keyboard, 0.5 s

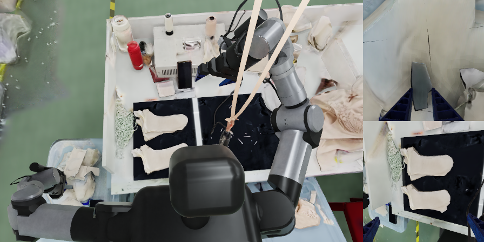R 87 793 497, -49 86 13, 87 48 10, 103. L -593 1273 204, -15 98 9, 2 -8 100, 25. Camera 1214, -1 92 40, 100 2 0

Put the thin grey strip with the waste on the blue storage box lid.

L> a1 f3 x25
